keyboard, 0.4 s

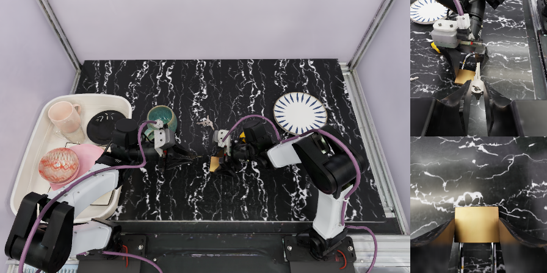R 24 942 455, -87 48 8, 11 2 99, 57. L -62 790 407, 98 18 11, 11 3 -99, 19. Camera 962, -2 86 51, 100 2 0

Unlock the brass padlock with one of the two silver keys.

R> r33 s1 x40 L> a12 f5 w13 k2 j3 x19
